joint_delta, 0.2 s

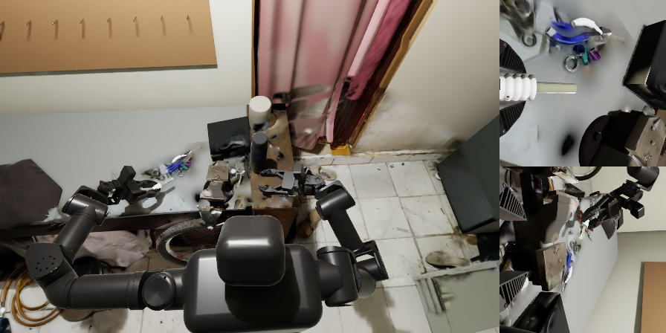R joints -5 -35 6 -127 -26 37 55, 415 -63 172, 27 93 -26, 96 -28 -1, 54. L joints 75 91 57 -94 56 8 -46, 451 400 79, 39 -60 -69, -83 -56 2, 29. Camera -81 7 1175, 49 -2 -87, -5 -100 0

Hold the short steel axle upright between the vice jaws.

R492510512507498493506501 L506486494487512469497471
